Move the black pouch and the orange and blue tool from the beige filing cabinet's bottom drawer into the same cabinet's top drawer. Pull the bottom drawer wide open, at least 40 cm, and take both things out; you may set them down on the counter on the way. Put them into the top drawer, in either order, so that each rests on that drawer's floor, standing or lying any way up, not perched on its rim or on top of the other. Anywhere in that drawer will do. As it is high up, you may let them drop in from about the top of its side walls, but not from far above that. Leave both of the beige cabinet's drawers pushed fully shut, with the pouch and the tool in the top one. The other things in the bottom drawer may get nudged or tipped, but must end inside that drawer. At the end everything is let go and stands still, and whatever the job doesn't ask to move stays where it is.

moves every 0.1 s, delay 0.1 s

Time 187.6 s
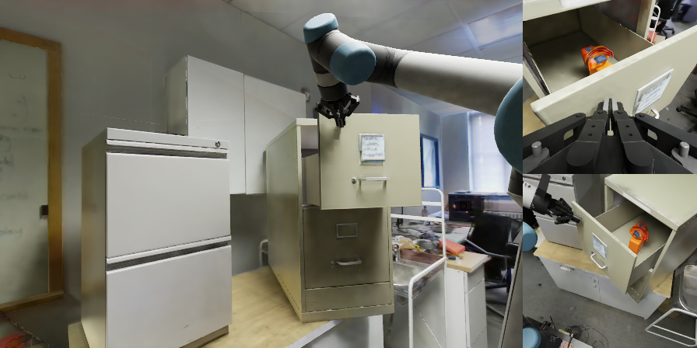C498 R563459446537558572589499455001

R495499526
R495499527
R495499527
R496499522
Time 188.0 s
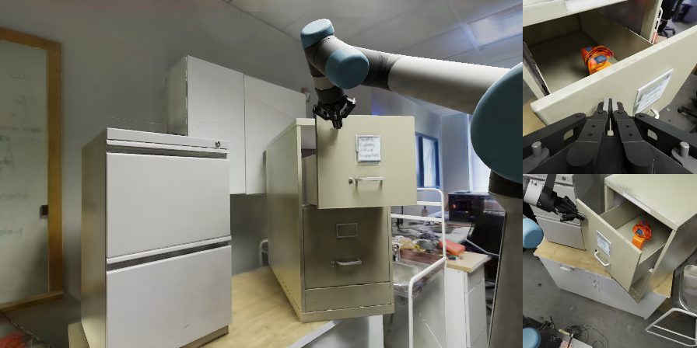C498 R562459452537558572589499455001

R496499522
R496499523
R496499525
R495499526
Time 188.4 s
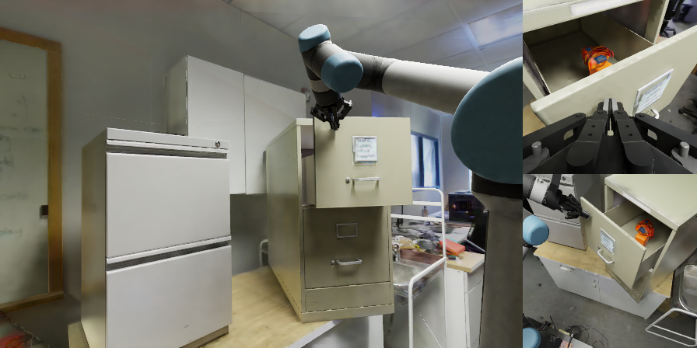C498 R562459457537558572589499455001

R495499527
R495499527
R496499522
R496499523
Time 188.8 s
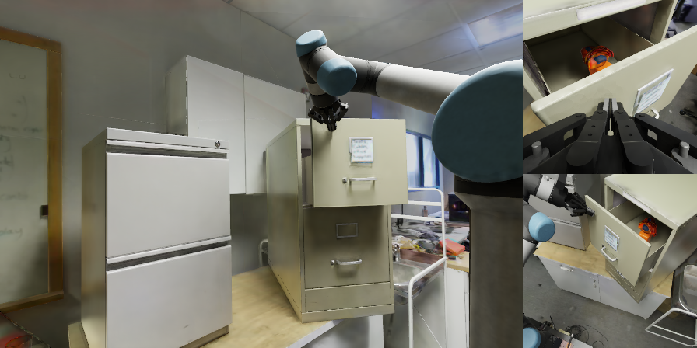C498 R561459462537558572589499455001

R496499523
R496499525
R495499526
R495499527
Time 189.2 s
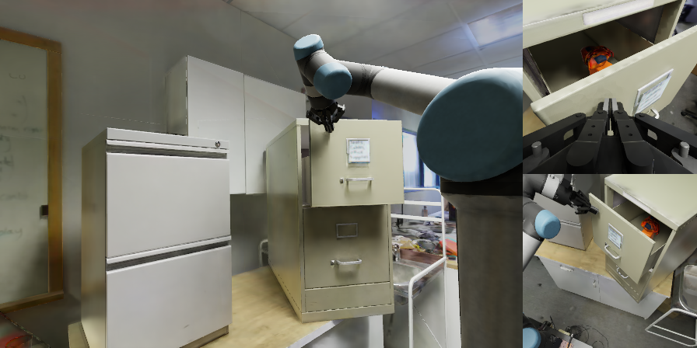C498 R560459467537558572589499455001

R495499527
R496499522
R496499522
R496499523
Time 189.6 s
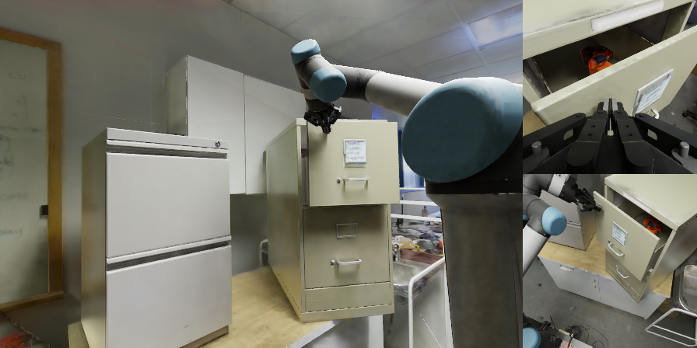C498 R559459473537558572589499455001

R496499524
R496499524
R496500523
R496500522
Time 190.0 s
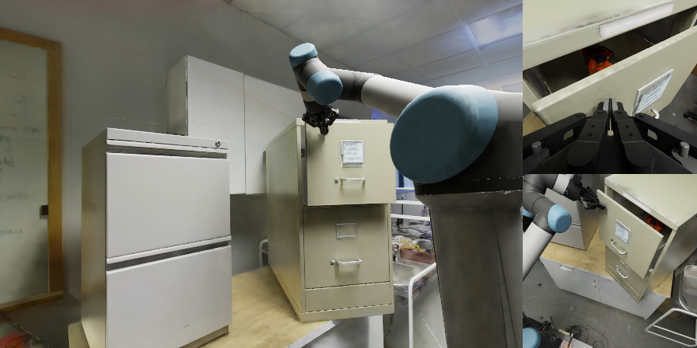C498 R558459478537558572589499455001

R497500520
R497500519
R497500515
R498500514
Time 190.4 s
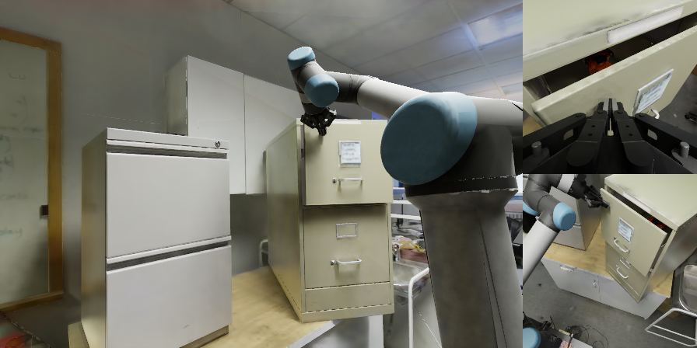C498 R558459482537558572589499455001

R498500513
R498500512
R498500512
R498500511
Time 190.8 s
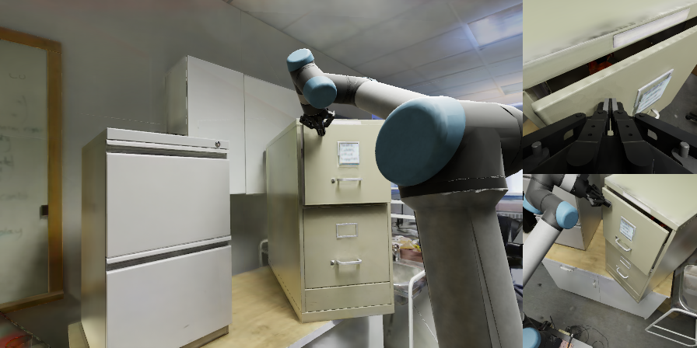C498 R557459484537558573589500455001

R498500511
R498500509
R498500509
R498500508
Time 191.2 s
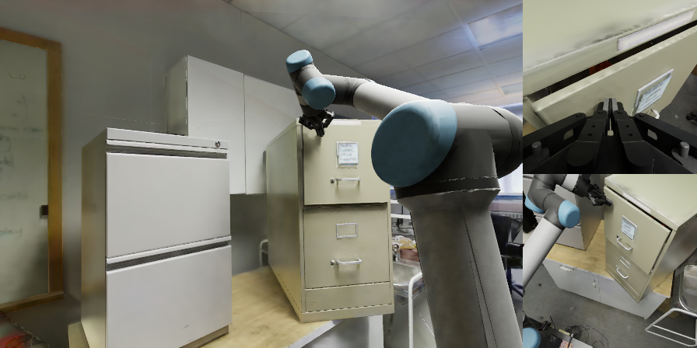C498 R557459486537558573589500455001

R498500508
R499500508
R499500507
R499500507
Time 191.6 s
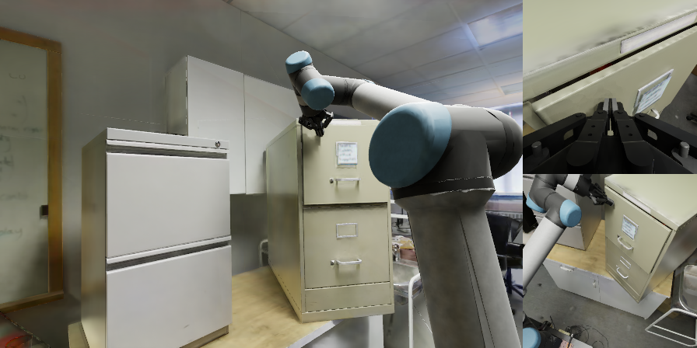C498 R557459487537558573589500455001

R499500507
R499500506
R499500506
R499500506
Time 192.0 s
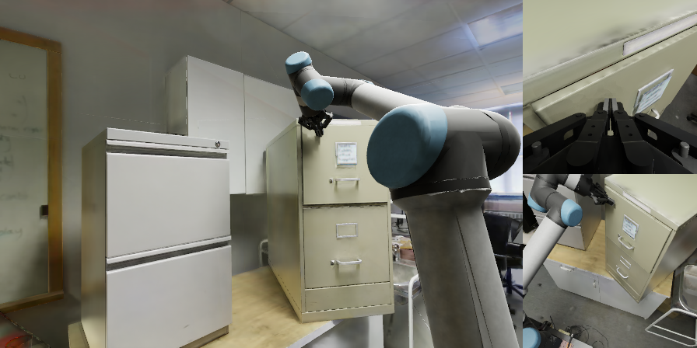C498 R557459488537558573589500455001

R499500506
R499500507
R499500507
R499500507
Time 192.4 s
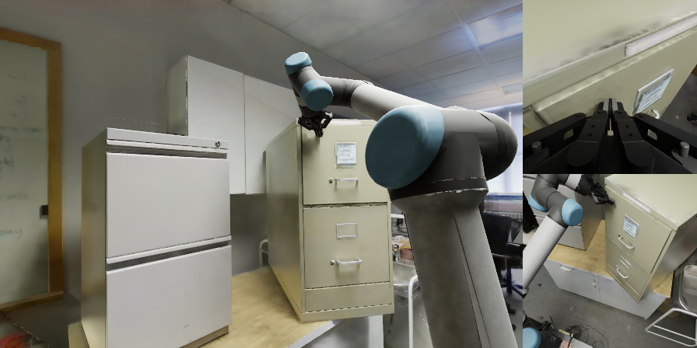C498 R557459489537558573589500455001

R499500506
R499500505
R499500504
R499500503
